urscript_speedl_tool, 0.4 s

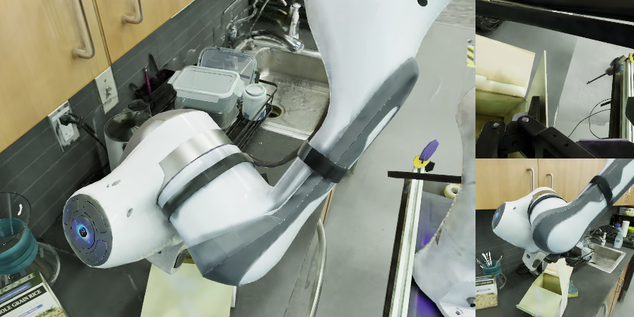R 0 503 447, 40 61 68, 87 -49 -8, 89. Camera 801, 0 69 72, 100 0 0

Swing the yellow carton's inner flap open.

speedl(in_tool([0.000, 0.001, -0.001, 0.00, 0.00, 0.00]), a=5)
rq_move(0)
